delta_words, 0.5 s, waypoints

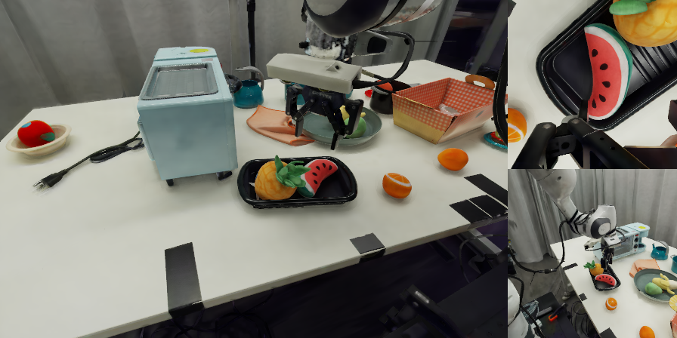R 119 276 442, -2 100 1, -79 -2 62, 78. Camera 388, -2 62 79, 100 3 0

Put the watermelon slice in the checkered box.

R right 2 down 88 near 15 cw 2 tipright 2 close 1
